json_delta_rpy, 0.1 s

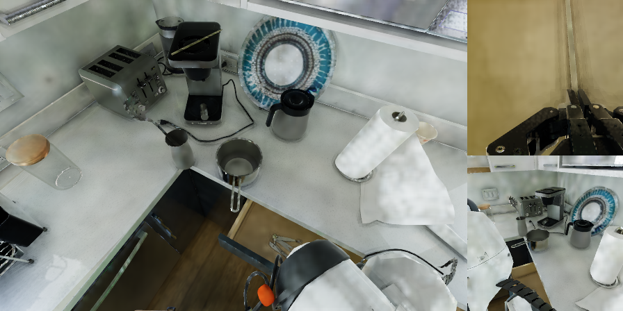R 226 -520 -143, -4 -65 -76, -92 33 -23, 6. Camera 175 -42 763, 56 3 -83, 4 -100 0

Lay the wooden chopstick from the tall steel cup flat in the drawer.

{"arm": {"grip": 0.00}}
